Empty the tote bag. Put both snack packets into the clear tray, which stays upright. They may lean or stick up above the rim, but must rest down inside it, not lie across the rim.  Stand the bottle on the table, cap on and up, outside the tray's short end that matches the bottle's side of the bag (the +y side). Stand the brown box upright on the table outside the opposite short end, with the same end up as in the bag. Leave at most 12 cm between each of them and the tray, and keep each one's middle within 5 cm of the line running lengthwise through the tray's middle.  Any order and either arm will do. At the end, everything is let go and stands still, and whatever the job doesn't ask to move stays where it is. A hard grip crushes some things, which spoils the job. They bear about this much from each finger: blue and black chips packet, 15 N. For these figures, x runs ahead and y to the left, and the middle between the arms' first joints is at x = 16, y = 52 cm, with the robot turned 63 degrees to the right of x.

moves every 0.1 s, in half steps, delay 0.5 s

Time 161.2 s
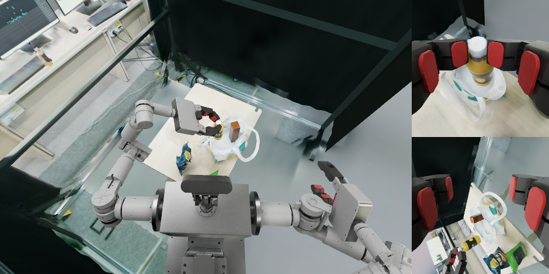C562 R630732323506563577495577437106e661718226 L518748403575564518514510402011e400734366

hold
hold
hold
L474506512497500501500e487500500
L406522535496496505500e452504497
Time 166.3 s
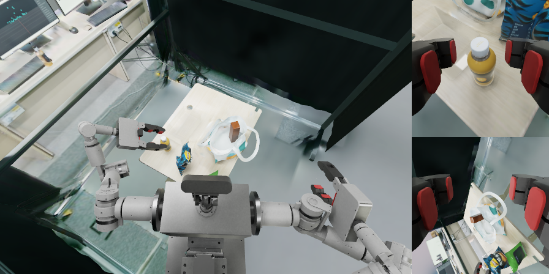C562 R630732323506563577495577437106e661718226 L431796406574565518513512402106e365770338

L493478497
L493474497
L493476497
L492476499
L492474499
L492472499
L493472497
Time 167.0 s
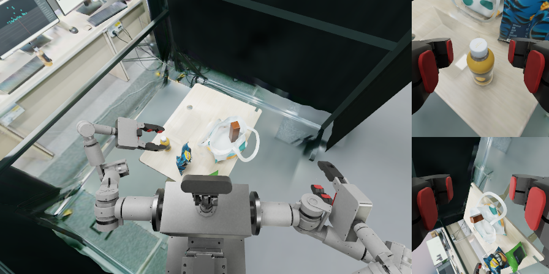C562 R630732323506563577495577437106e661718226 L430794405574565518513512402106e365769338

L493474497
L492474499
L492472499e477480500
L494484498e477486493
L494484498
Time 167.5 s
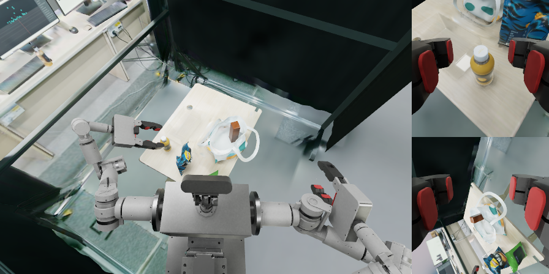C562 R630732323506563577495577437106e661718226 L427786405574565518513512402106e362764341

L493478497
L492474499
L492472499
L492472499
L493474497e477478498
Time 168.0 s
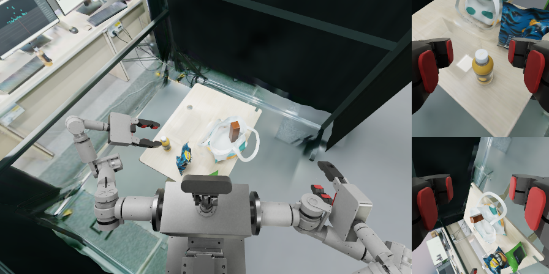C562 R630732323506563577495577437106e661718226 L425781404574565518513512402106e358759342

L493474497e476476495
L494478498
L494478500
L492476499
L493474497
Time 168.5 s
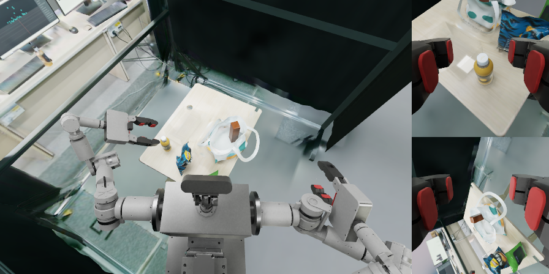C562 R630732323506563577495577437106e661718226 L423774404574565518513513402106e356755343

L493472497
L490472498e478474496
L490474498e477474493
L493480497
L498490499
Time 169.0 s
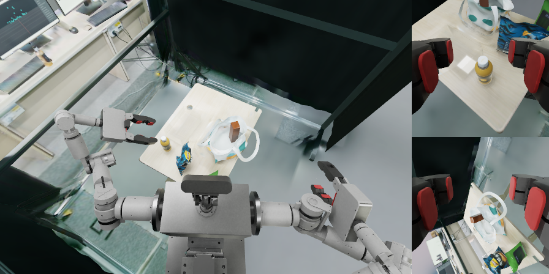C562 R630732323506563577495577437106e661718226 L421768404574564518513513402106e353750343

hold
hold
hold
L504502500e502500501
L514504497496500500500e505500504
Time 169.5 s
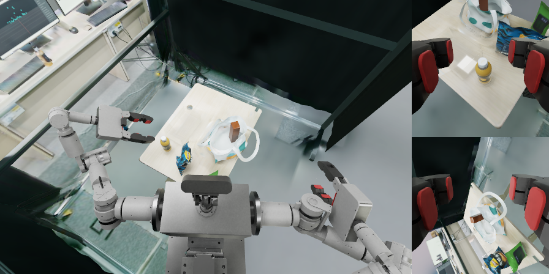C562 R630732323506563577495577437106e661718226 L419762403574565518513513402106e349744343

L524506494491498501500e511500511
L536508490489498502500e518500515
L547508488485498501500e523500519
L558510483482498502500e526500523
L566512478480498503500e531498526
L573512472479498505500e536496529
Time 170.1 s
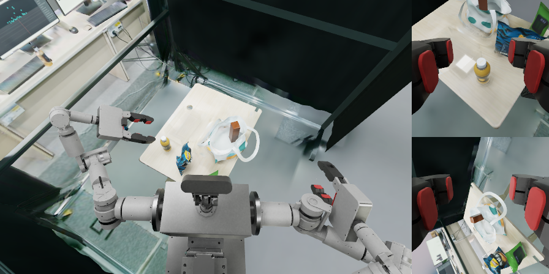C562 R630732323506563577495577437106e661718226 L422763402574565516514509401106e351744345

L578512468478498507500e542496531
L582512463478498507500e546494532
L586510458478498509500e550492532
L589510450477496511500e556488534
L587510445478494513500e557488530
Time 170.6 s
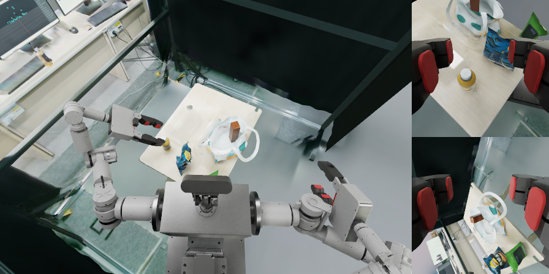C562 R630732323506563577495577437106e661718226 L438766396572570506516492402106e358744351

L583510439480496514500e560484529
L580510436484496515500e562482528
L577512433485494518500e566480525
L574510429487494517500e569478522
L565508430489492517500e566478518
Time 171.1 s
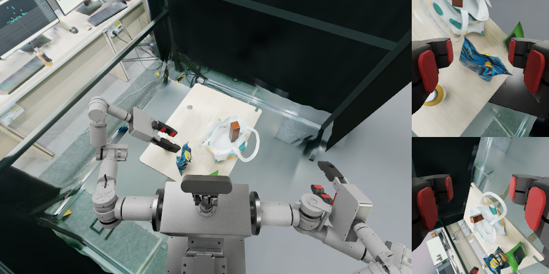C562 R630732323506563577495577437106e661718226 L458769386566575494520474406106e370742358

L558510430491492518500e565474514
L552512430494492517500e562476511
L546510434494492515500e561478508
L538510438497492514500e558476505
L533512440500492513500e555478501
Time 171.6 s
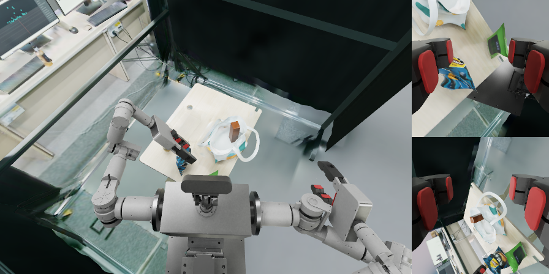C562 R630732323506563577495577437106e661718226 L478772368554583485531464412106e387737364

L528512442501494513500e551478500
L522510453500494511500e546478498
L518508458501494509500e539482498
L513508464502494507500e534486496
L509506471502496505500e527488497
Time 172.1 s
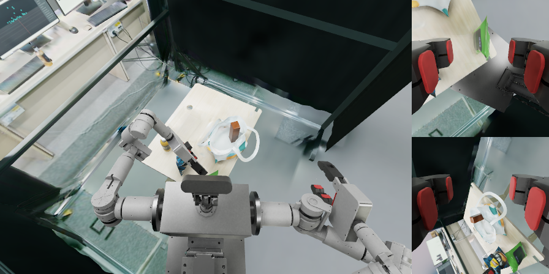C562 R630732323506563577495577437106e661718226 L491775350542589485543465417106e403730367

L505506481e518492498
L504504491501498503500e510496497
L503500497e507496498
hold
hold
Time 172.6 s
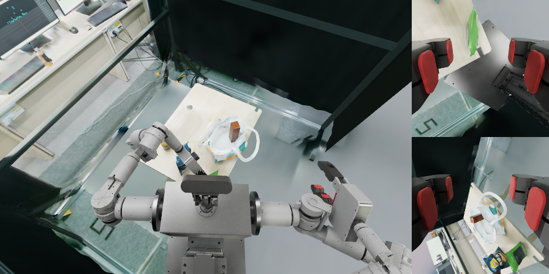C562 R630732323506563577495577437106e661718226 L495778339535593488551470419106e414725366

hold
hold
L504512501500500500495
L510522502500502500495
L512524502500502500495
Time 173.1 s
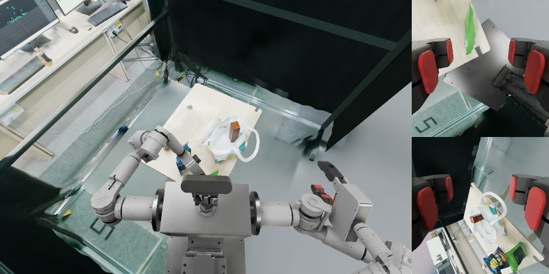C562 R630732323506563577495577437106e661718226 L496778337534594489552472419106e417725366

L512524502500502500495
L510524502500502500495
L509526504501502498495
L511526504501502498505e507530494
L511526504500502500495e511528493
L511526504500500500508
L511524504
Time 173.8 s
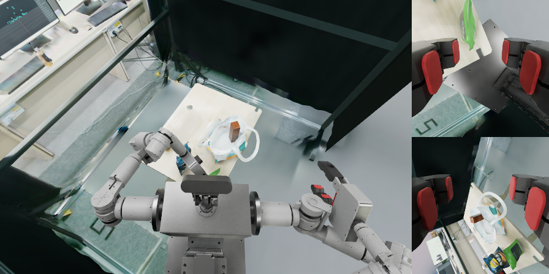C562 R630732323506563577495577437106e661718226 L499783338533594489552472419080e417728365

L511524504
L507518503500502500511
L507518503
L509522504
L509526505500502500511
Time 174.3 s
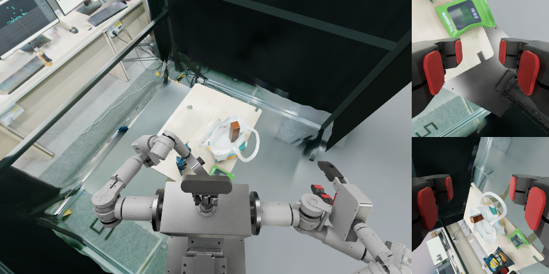C562 R630732323506563577495577437106e661718226 L501790339534594489551472418072e418735364

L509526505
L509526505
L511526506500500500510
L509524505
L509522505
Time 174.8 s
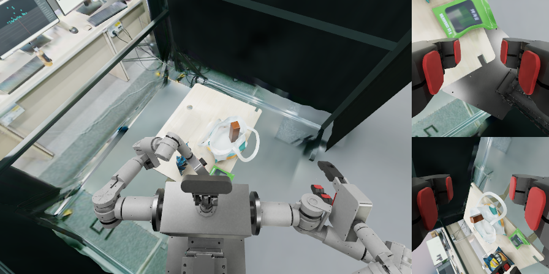C562 R630732323506563577495577437106e661718226 L504796340534593489549472418078e418739364

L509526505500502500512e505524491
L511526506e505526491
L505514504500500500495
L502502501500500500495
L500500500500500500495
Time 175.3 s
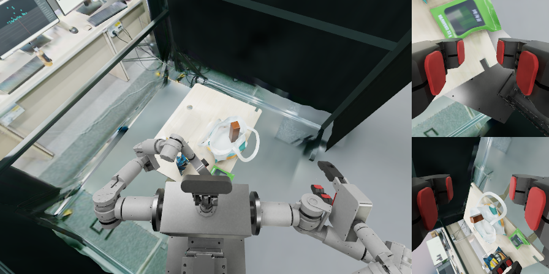C562 R630732323506563577495577437106e661718226 L507803341534594488549472418081e418743362

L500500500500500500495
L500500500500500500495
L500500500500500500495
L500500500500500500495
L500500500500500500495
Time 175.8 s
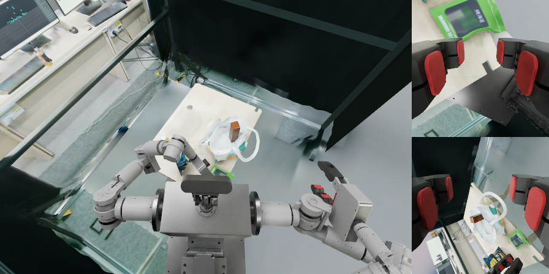C562 R630732323506563577495577437106e661718226 L508807343533594488549472417037e418746361

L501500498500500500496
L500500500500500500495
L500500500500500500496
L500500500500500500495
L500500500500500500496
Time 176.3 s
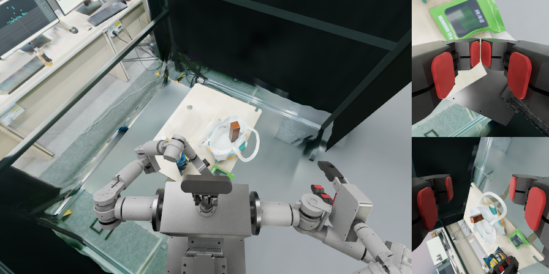C562 R630732323506563577495577437106e661718226 L508807343533594488549472417026e418746361

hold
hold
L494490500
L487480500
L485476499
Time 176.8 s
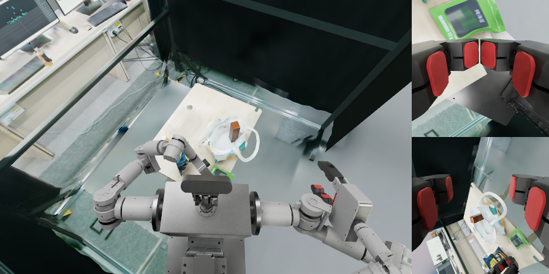C562 R630732323506563577495577437106e661718226 L507807342533594488549472417002e418746361

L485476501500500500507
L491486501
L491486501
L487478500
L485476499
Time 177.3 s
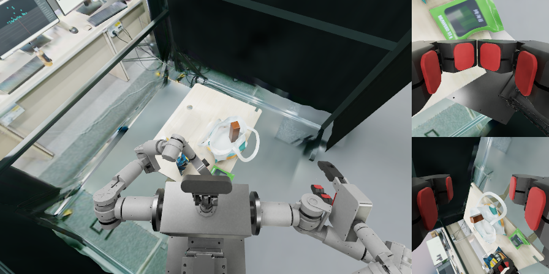C562 R630732323506563577495577437106e661718226 L507804342533593488548472417002e418745362

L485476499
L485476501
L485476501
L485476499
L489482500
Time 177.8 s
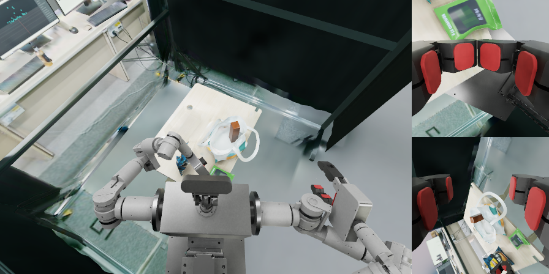C562 R630732323506563577495577437106e661718226 L503799342533593488548472417002e417742363

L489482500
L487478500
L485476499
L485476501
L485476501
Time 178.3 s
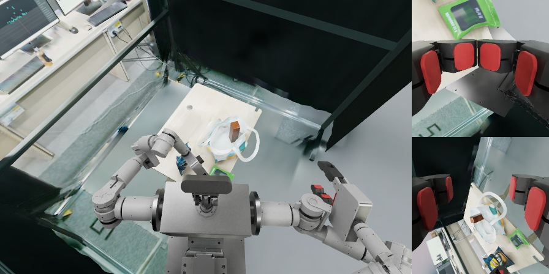C562 R630732323506563577495577437106e661718226 L500793342533593488548472417002e416738364

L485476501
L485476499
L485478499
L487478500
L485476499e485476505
